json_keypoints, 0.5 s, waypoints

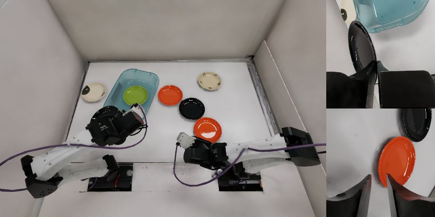R 133 -121 72, 72 20 -67, 68 -42 60, 28. L 170 258 212, 73 15 -67, -41 -68 -60, 3. Camera -167 45 906, 51 1 -86, 0 -100 -1
{"right": {"points": [47.2, -144.7, 152.2, 116.8, -110.9, 57.4, 149.5, -130.9, 86.4]}, "left": {"points": [82.6, 238.9, 292.1, 165.0, 249.6, 204.8, 174.6, 265.4, 218.8]}}

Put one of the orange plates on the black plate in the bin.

{"right": {"points": [56.0, -155.7, 134.1, 128.0, -123.3, 40.6, 159.4, -144.3, 69.8]}, "left": {"points": [161.8, 256.8, 317.2, 243.9, 235.5, 231.8, 256.5, 245.1, 243.9]}}
